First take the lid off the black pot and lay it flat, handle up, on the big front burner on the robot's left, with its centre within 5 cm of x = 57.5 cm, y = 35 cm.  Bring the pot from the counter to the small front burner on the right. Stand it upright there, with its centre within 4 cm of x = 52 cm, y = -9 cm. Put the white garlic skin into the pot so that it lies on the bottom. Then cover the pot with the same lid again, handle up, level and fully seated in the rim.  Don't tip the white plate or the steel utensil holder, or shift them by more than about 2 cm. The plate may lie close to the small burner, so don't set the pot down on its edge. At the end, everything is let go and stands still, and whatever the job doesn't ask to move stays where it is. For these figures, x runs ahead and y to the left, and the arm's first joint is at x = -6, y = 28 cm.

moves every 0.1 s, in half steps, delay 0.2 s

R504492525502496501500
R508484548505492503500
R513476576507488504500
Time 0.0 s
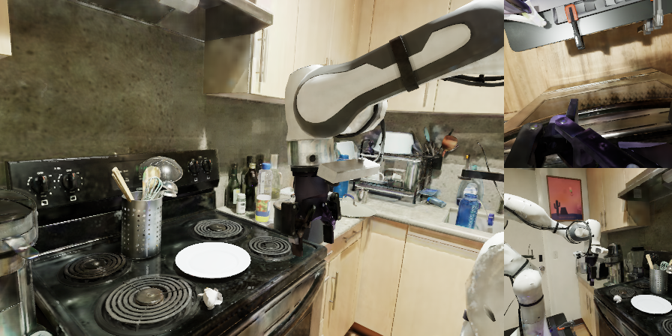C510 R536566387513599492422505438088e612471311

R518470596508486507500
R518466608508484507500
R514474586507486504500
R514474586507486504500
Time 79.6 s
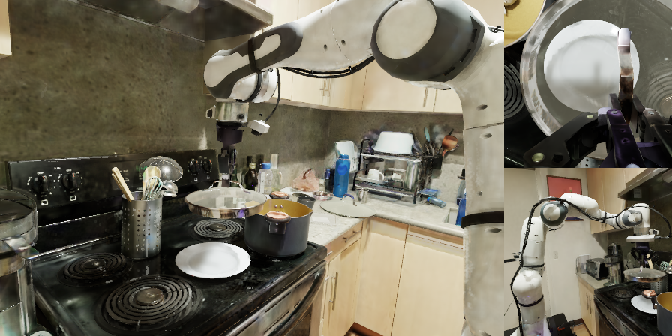C510 R488549452498600500487499401015e565472359

R537494557
R540496563
R540498568
R547500576501498503490
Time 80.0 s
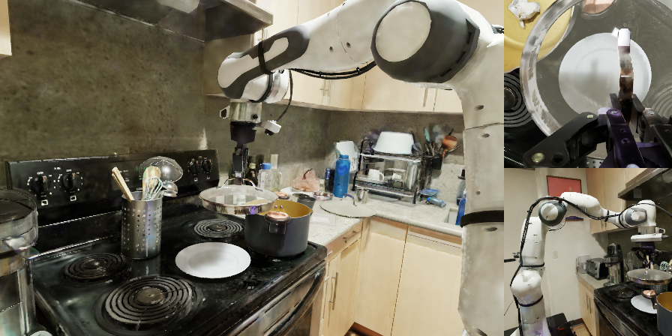C510 R496548459497600500487499401015e566473361

R533500564
R538502569
R540500572
R547500581
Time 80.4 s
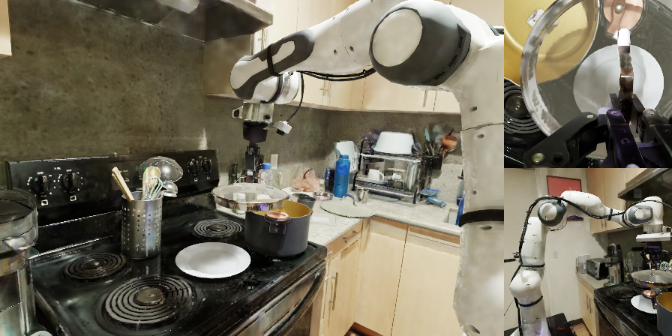C510 R505548468495600500487500401015e567473364

R535500565
R538500569
R540502572500496500490
R547500581
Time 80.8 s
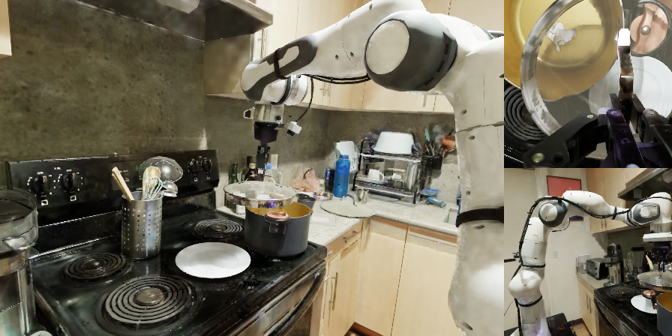C510 R512548476495600501486500401015e568475368

R536500568
R539502570
R536502568
R534502567500496500490
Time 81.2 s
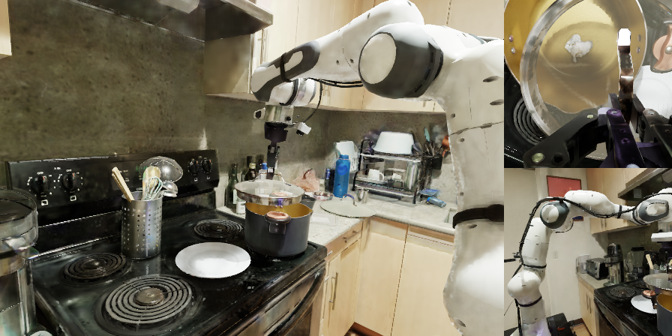C510 R519548483494600501487500401015e568477371

R527502558
R520514550
R512520541
R507526533
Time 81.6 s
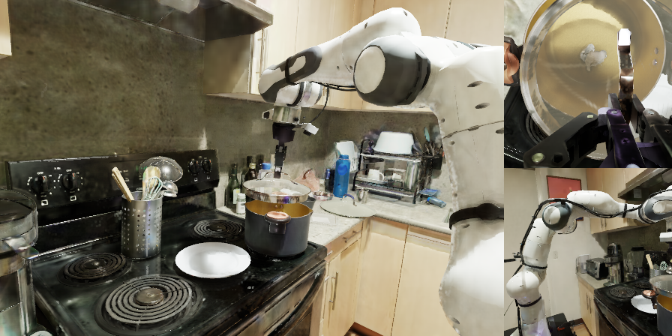C510 R525548490493600501487500401015e568479375

R503522531
R499522527
R497520526
R495520522
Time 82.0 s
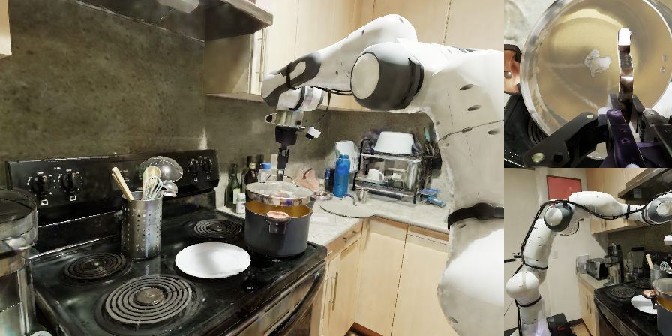C510 R527551491494600500487499401015e568481378

R494522524
R494524524
R495520522
R496516520
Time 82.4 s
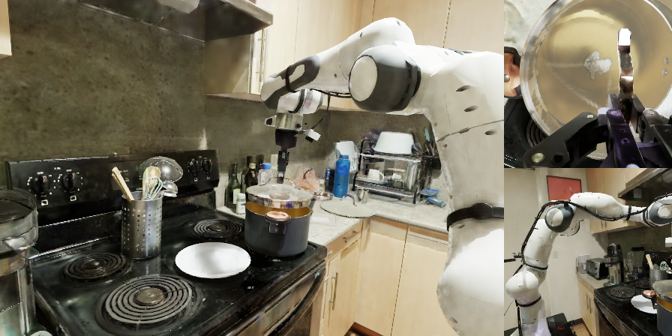C510 R527553492494600499487498401015e568482378

R495512518
R495508518
R496508516
R497508514
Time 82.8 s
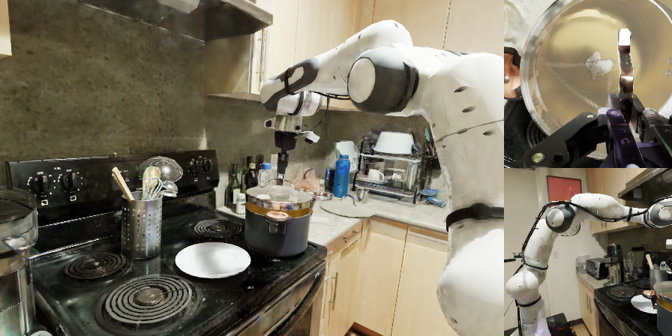C510 R527554492494600499487499401015e568482379

R499506511
R498502508
R495498504
R495496502
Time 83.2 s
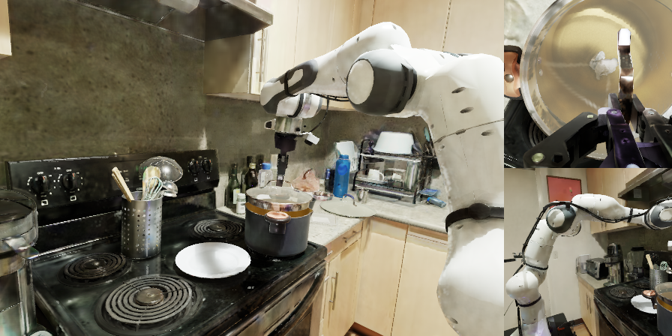C510 R527556494494600500488500401015e567483379

R495494502
R497496501
hold
hold
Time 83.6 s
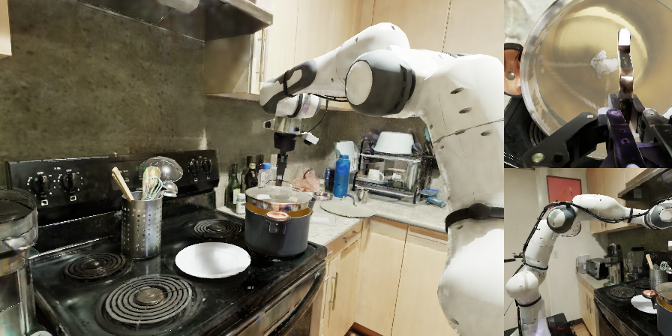C510 R526555494494600501489500401015e567483380

R503502499
hold
hold
hold
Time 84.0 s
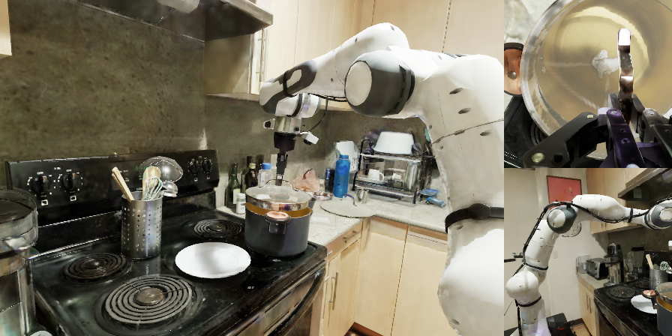C510 R526555495494600501489500401015e567483380

R500498496
R500498496
R505512496
R510526494
R509536496
R509544496
R505534498
R504532500
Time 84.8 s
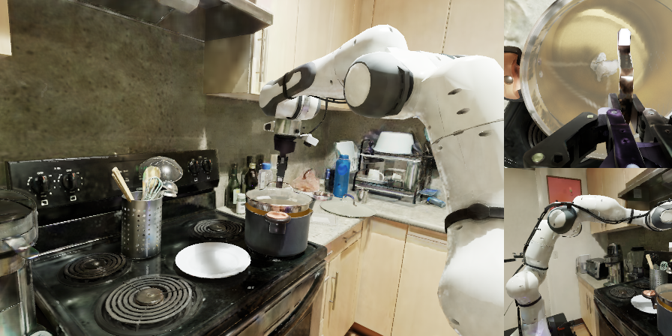C510 R527559494495600499488499401015e567483380

R504526502
R502526501
R503520499
R503520499
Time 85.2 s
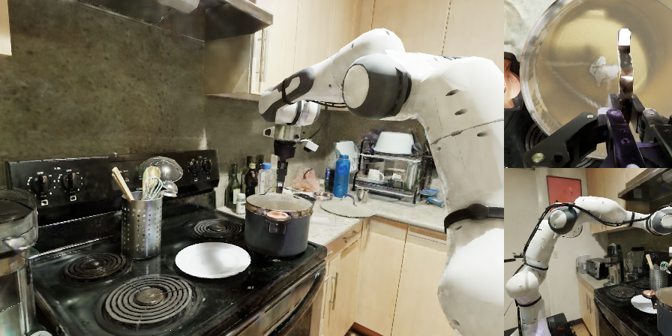C510 R527562494495600499488498401015e566484381

R503522499
R501524498
R501524498
R500518500
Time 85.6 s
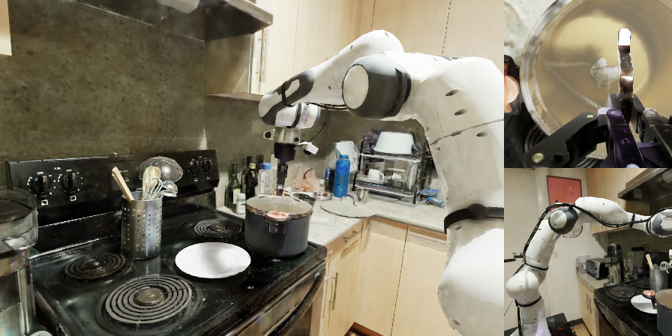C510 R528564494495600499487499401015e566484381

R500512500
R500508500
R500506500
R500506500
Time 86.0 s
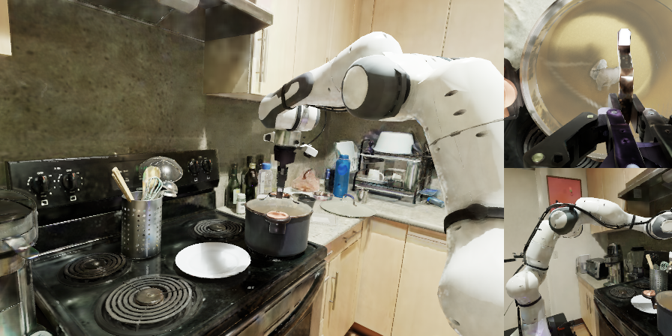C510 R528566494495600499487498401015e566484381

R500504496
R501504494
R502504492
R502504492
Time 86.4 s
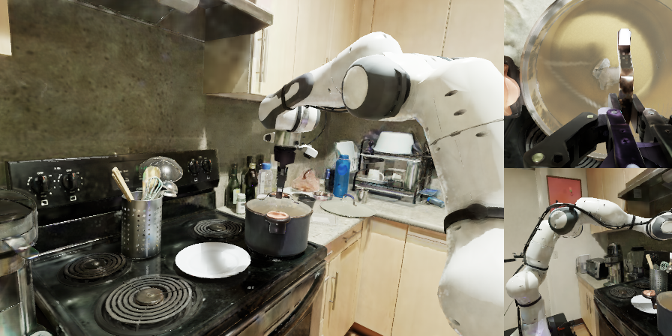C510 R528566495494600501488500401015e566484381

R502504492
R501504494
R500504496
R501504498
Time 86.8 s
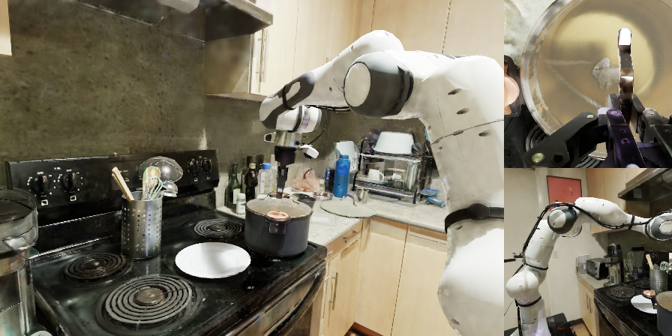C510 R528566494494600501488501401015e567483380

R501504498
hold
hold
hold
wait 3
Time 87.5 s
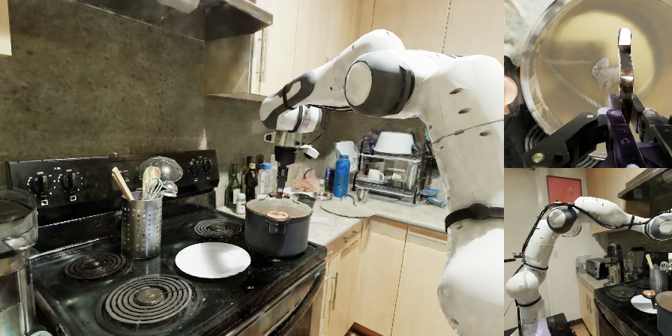C510 R528566494493600501488500401015e567483380

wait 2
R501502498498500499531
R501500498498500499531
R501500498498500499530
R502496505501500498520
R502474508501500498511
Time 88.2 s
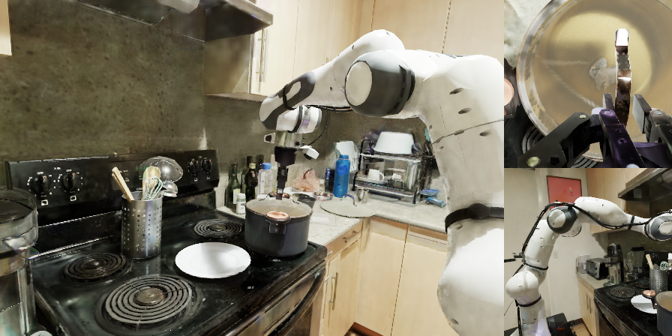C510 R527567493494600500489499401035e567483380

R502452508
R505418503503500499509
R507390495503502499509
R515380476503502499530
